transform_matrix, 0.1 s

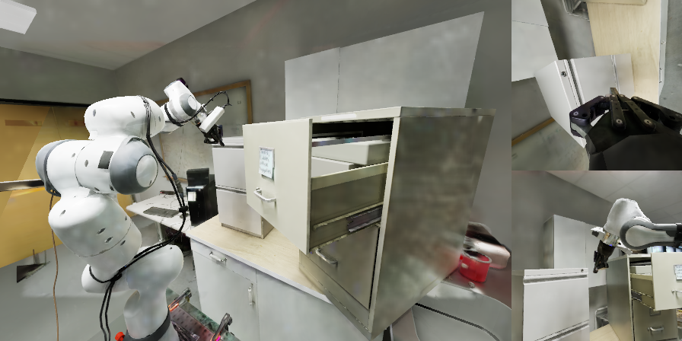R 522 118 664, 66 -8 -74, -72 22 -66, 1. Camera -176 -552 734, 81 54 -23, 54 -84 -5
matrix: -0.216 -0.716 0.664 0.522 -0.972 0.221 -0.078 0.118 -0.091 -0.662 -0.744 0.664; gripper: 0.001

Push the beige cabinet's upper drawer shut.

matrix: -0.270 -0.725 0.634 0.484 -0.961 0.246 -0.127 0.087 -0.064 -0.644 -0.762 0.648
